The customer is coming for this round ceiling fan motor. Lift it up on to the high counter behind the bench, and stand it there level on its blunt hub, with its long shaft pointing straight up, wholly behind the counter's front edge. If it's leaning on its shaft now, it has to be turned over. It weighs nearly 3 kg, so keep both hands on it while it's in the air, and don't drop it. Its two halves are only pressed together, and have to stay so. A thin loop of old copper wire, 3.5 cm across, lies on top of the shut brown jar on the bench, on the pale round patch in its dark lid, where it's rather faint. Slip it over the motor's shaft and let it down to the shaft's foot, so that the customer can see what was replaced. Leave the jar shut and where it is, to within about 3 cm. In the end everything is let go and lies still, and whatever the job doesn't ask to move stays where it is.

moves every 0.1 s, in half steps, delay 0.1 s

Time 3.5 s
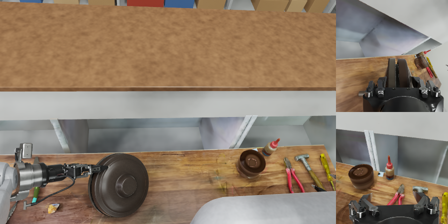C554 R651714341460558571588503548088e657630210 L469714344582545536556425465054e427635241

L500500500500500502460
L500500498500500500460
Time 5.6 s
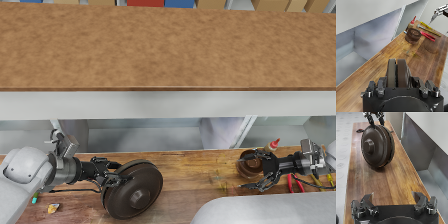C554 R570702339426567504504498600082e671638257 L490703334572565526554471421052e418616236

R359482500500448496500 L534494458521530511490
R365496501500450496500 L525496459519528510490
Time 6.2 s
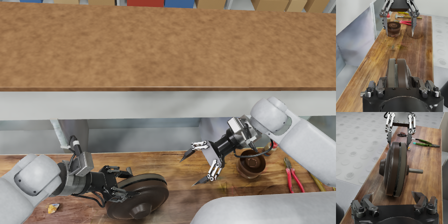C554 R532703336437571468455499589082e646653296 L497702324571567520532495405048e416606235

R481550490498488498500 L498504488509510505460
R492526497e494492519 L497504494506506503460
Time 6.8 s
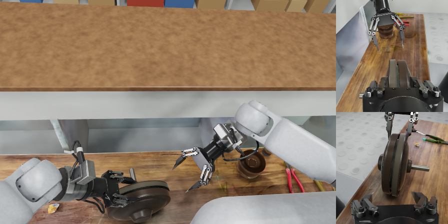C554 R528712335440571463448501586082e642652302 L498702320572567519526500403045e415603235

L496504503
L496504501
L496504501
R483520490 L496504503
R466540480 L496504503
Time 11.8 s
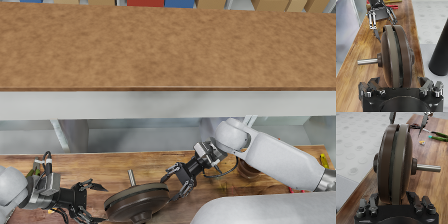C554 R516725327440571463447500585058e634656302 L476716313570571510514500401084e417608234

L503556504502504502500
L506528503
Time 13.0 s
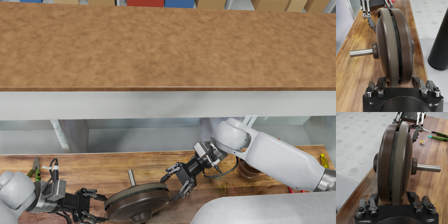C554 R516725327440571463447500585058e634656302 L476726313570571507511500401054e420619234

L499500506500498500460
L499500506500498500460
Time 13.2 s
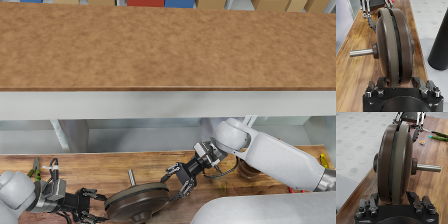C554 R516725328440571463447500585058e634656302 L476726313570571507511500401054e420619234

L499500506
L500500504
L500500504
L500500504
L500500504
L500500504
L500500504
L500500504
R496486500504500500490 L507484509506500501490
R492468501508500501490 L516468514508500503490
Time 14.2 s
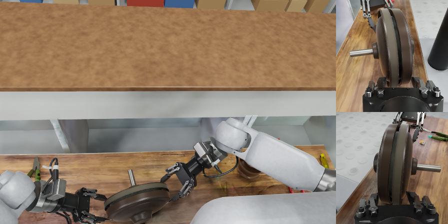C554 R516725328441572463447500585058e635656302 L476726313570571508511500401054e420619234

R493436505515500506490 L522438517514502504490
R490404515521500511490 L525412523522504503460
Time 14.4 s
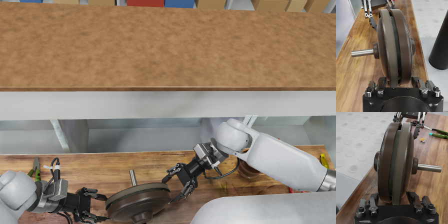C554 R518724327442574465448499585058e636655301 L477723313568573509511502401052e419615233

R493382527530500516490 L528396534532504502460
R496378532536500517490 L528402536534504504460
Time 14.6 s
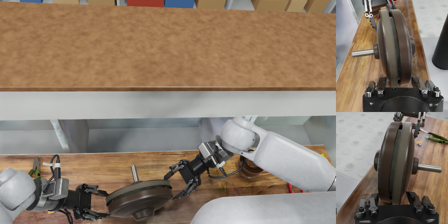C554 R519717329441575472449491585058e641654300 L478716315566573515511511401051e416604234

R492414517523498513490 L530430522522506503490e498456484
R490416515525498513490 L528432522524506503490e522524424
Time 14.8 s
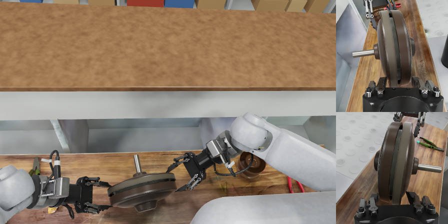C554 R520709332438576480450482584058e646651299 L479708318565573522509521403051e414595234

R495400526534498514490 L530414534534504504490
R497382538540500517490 L534396551542502503490
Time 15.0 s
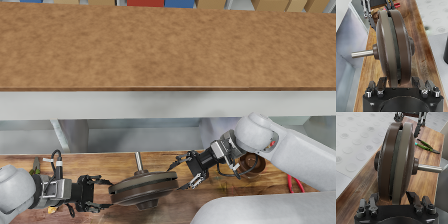C554 R522703333437577486450474583058e649649299 L480703319563573526507528404052e417598226

R497382538540500517490 L532394552542504505490
R498386532540498517490 L532398546542504505490
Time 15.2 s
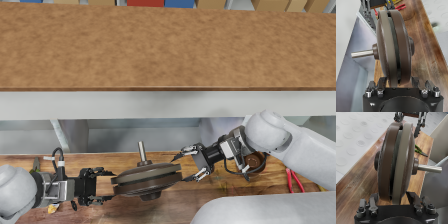C554 R523695337435576496451462579058e653646297 L482695324561571535505540409051e421602217

R498388532540498517490e531482478 L534398547542504505490
R498390530540498517490e529484475 L535400545542504505490
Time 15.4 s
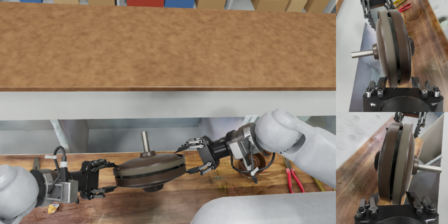C554 R525686341432573506453451574058e657644295 L484687328559568544503552415051e424604211

R498388528542498517490 L534398547542506505490
R500388528542498517490 L533396544542506505490
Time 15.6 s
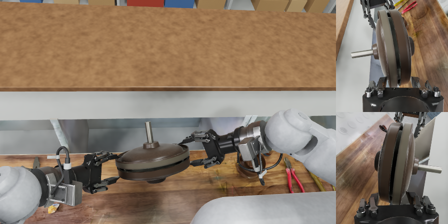C554 R527678344430570515455441567058e661642293 L485679331557564551500562422051e427607207

R502388529542498517490 L531396544542506505490
R505388527542498515490 L531396544544506505490
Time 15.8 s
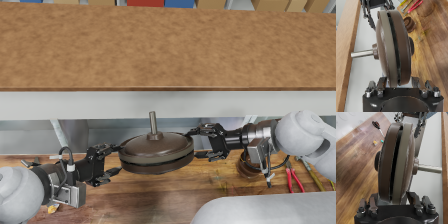C554 R529671347428565525458431559058e664639290 L487671335556559558497571430051e430609204

R505388527542498515490 L529394544544504505490
R506388531542498515490 L526394548544504505490
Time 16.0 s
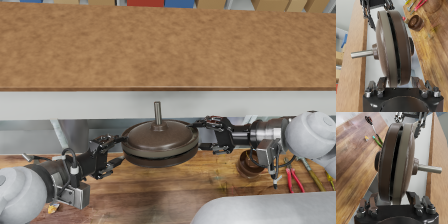C554 R530662350426559533461423550058e668636288 L489664339555553565494580440051e432611202

R508388535542498515490 L526394550543504507490
R510392550543498513490e516484482 L526396564541504507490
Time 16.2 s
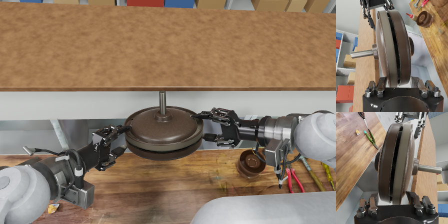C554 R532654354424551540464416539058e671633286 L490655343554546571490587451051e434614201

R513396560543498513490e510492485 L527398574541504507490
R514408582537498513490 L525412592538504505490
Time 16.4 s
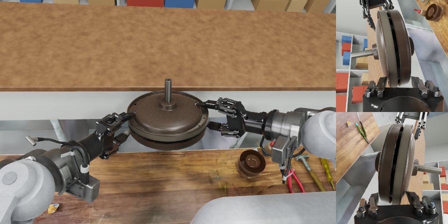C554 R534646359423543546466410528058e673631284 L492648349553538575487592463051e432616204

R512424596531500512490 L525428604530504502490
R510442610523500509490 L522446616522504501490
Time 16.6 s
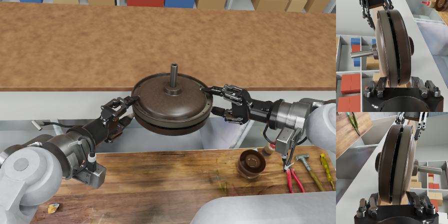C554 R536641368422537550469407519058e673631285 L494642358553532578484595472051e427616213

R508452616517500508490 L519454619518502500490
R507454618515498508490 L518458611516502500490e455458633
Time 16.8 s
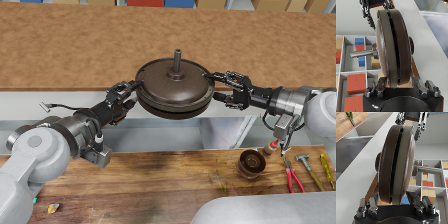C554 R538639379422533552470406514058e670633288 L495641370553529580484596476051e420612227

R501458571513498508490 L513460572512502501490e487506575
R505456575513500506490e470518530 L516458581514504500490
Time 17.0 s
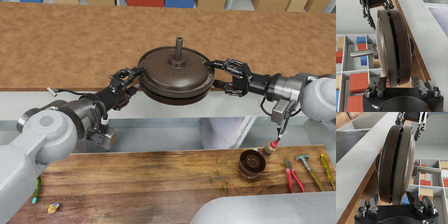C554 R539639388421531552470405512058e667635292 L496640379553528580483596478051e416609238

R507454602515500506490e458522545 L517458605516502500490
R509448622515502508490 L517450623516502498490
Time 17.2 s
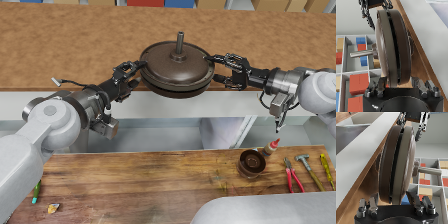C554 R539639395421531553470405511059e664636295 L497640387553527580481596480051e418617245

R509448622515502510490 L517450621516502498490
R507454622515500510490 L513456621516502498490
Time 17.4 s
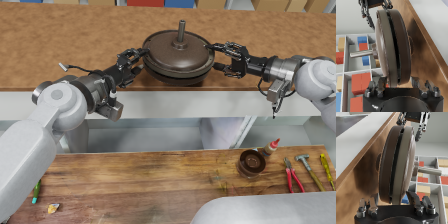C554 R541639407421529554471405508059e660638301 L498640399553525581480596483051e422628255

R501472603511500507490 L507474602513500496490
R495482588509500507490 L503486587509500495490e544542570
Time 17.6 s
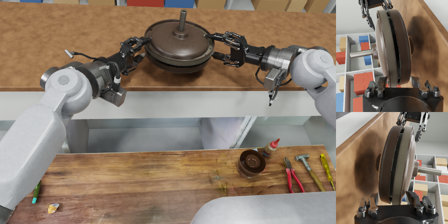C554 R541639418421527555471404506059e655638306 L499640410554524581479597485051e427634265

R495492554507500507490 L501494553508500497490e531530540
R497492528507500507490 L503494527509500495490
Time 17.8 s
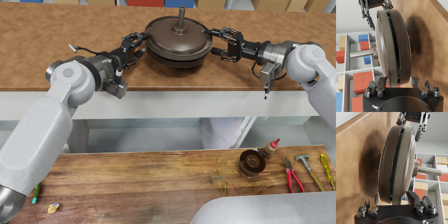C554 R541642425421527555472404505059e651639310 L499643417553523581479597486051e430638270

R497488510507500507490 L503492510509502495490
R495494505505500505490 L503500504504500497490
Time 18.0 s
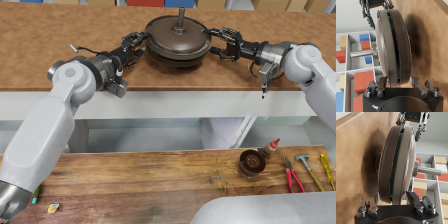C554 R541643427421525555473404504059e650639310 L498644419554521582480597488051e432640271

R496502501 L504508500
R496510501 L506516499
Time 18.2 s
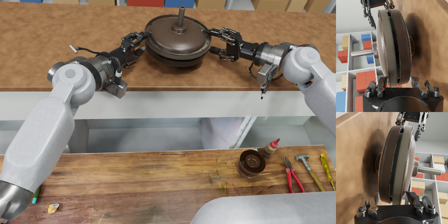C554 R541643427420523556474404503058e650640310 L498644419554520582481597489050e432640271

R496508500 L506514499
R496506498 L506512497
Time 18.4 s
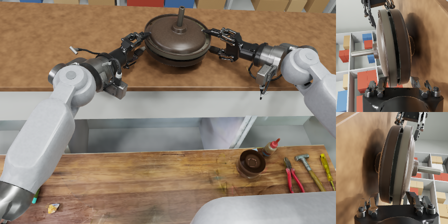C554 R541643428420522556475403502058e650640310 L498644420553519582481598490050e433640271

R496506498 L506510497
R496506498 L506510497
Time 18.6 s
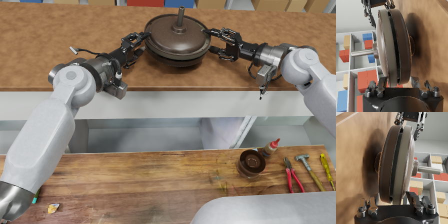C554 R541643428420522556475403501057e650640310 L498644420553519582481598490050e433640271

R496506498 L506510497
R496506498 L506510497
R496506498 L506510497
R496506498 L506510497
R496506498500498500519 L506510497498502500527
R496506498500498500519 L506510497498502500527
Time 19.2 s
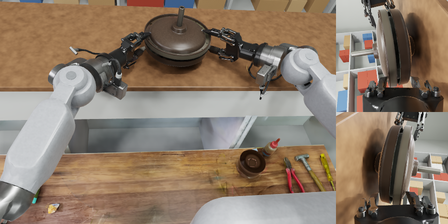C554 R541643428420522556475403501058e649640310 L498645420554519582481598490051e433640271

R498506498498500500517 L506510497500502500524
R502496502500500500505 L500500500500500498507
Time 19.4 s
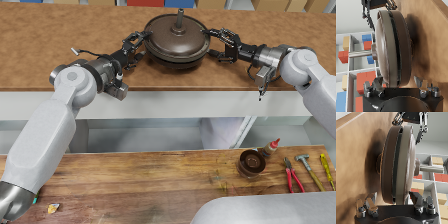C554 R540645427420523555474403502073e649641310 L499646419554519582481598490072e433641271

R502492502
R502494502
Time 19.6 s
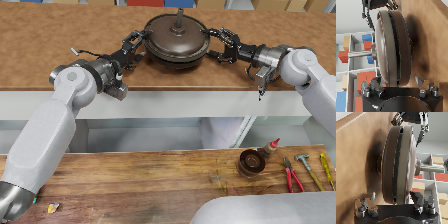C554 R540645427420523555474403502075e649641310 L499646419554519582482598490076e433641271

R502494502
R502496502
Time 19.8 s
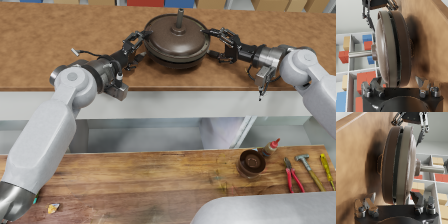C554 R540645427420523555474403502075e649641310 L499646419554519582482598489076e433641271

R502496502
hold
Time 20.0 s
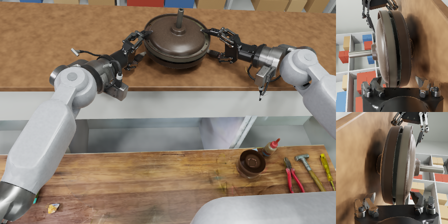C554 R540645427420523555474403502075e649641310 L499646419554519582482598489076e433641271

R522490487 L486494480
R540484473 L473486458
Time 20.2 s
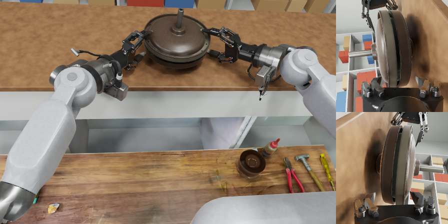C554 R541644427420522555474403502075e650640309 L499646419554519582482598489076e432640270

R563478451498504500500 L457478440
R571476432494504501500 L454474432
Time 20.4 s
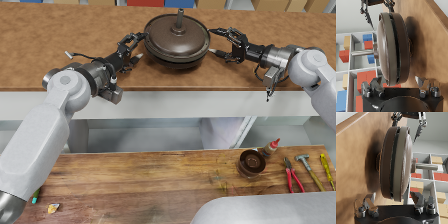C554 R547642424420522556475403503075e655639306 L495644414554519582482598489076e429638265

R572480408480512501500 L444480432
R564490391468520502500 L440484436
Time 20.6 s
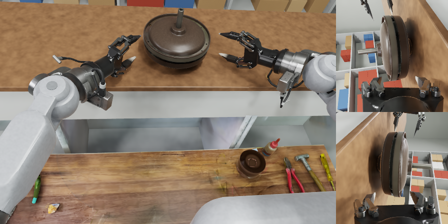C554 R555640417422525558476403508075e663636298 L490642407554519582482598490076e425632258

R546496377463520503500 L431492441
R539502380459520503500 L428496445
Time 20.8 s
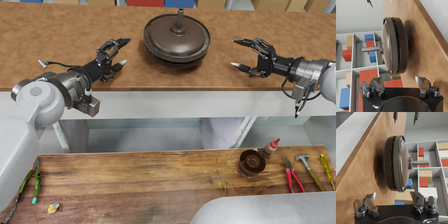C554 R563640406427532561478405523075e671630289 L483640401554518582483598490076e421625251

R540518390459522503500 L426500448e477430443
R543530403459522503500e545432431 L426500448e480424447
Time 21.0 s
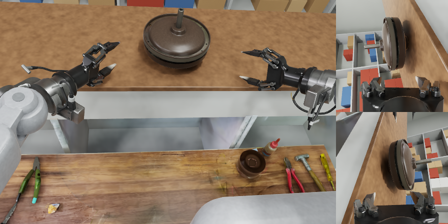C554 R568641395432540561483410540075e678623281 L476639396555518582482598490076e418618245

R545554415457522503500e534438442 L435502458
R549564430457524503500 L448504467
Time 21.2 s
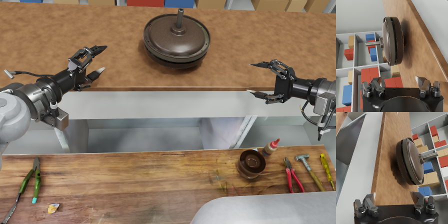C554 R573645386436548560488417554075e683615274 L469638391555518582482598490076e416611240

R552580440457526503500 L472504482
R555586446457524503500 L491504495
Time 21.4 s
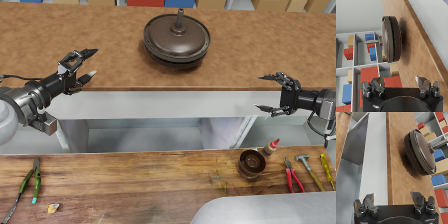C554 R578652380441557558495427568075e685609270 L464639388554519582482598490076e415606238

R559598451457524503500
R564604460458526501500 Le496484503
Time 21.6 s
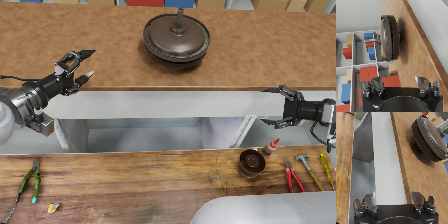C554 R584661374445564553503438578075e687603267 L463639388554519582482598489076e415605238

R563612462455526502500e500512488 Le496480503
R563612466457526503500e496530487
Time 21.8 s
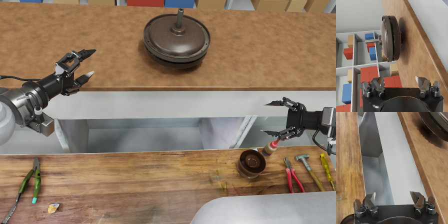C554 R590672370449572547511451587075e687601266 L464639388554519582482598490076e415604238

R561616467457528503500
R559618465455528502500
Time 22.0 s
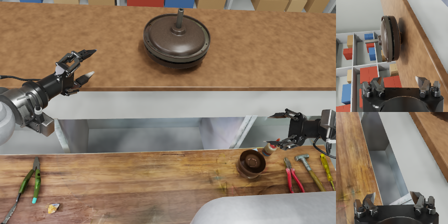C554 R596683367452578540520465591075e687605265 L464639388554519582482598490076e414603238

R552620470457526503500
R549622476461524503500
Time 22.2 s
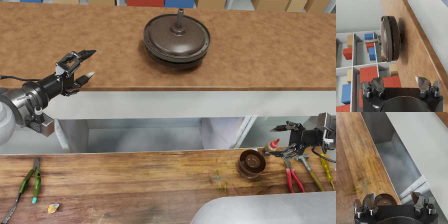C554 R602695363455583532529480594075e685611265 L464639388554519582482598489076e414603238

R530618486471518502500
R515610496480514501500 Le496482503
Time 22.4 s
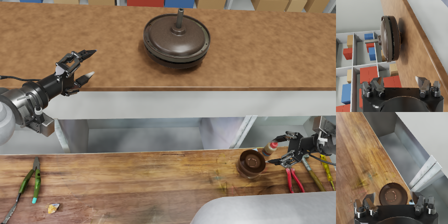C554 R606707361456586524536492593075e683618265 L464639388554519582482598489076e414602238

R500584498488510500500 Le496480503
R498564500492506499500
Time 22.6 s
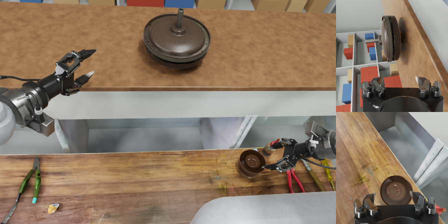C554 R606718360456587521540498592075e680624266 L464639388554519582482598490076e414601239

R498534502
R500512500
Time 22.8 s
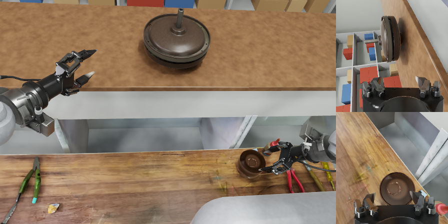C554 R606723360457588520542500591075e678628267 L464639388554519582482598490076e414601239

hold
hold
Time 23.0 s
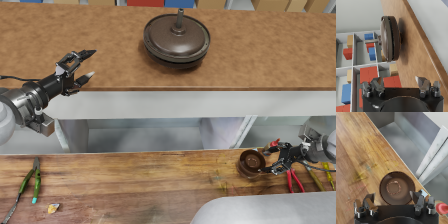C554 R606724361457588520542500591075e678629267 L464639388554519582482598489076e414601239

hold
hold
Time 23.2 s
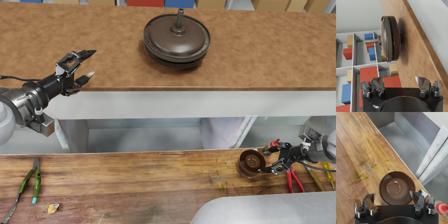C554 R606724361457588520542500591075e678629267 L464639388554519582482598489076e414600239

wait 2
R496506501500494500474
R494510503500488500474
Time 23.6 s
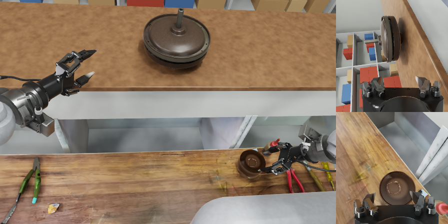C554 R606724360457588519541500591072e677629268 L464639388554519582482598489076e414600239

R495506505500492502482
R497506508500492500500
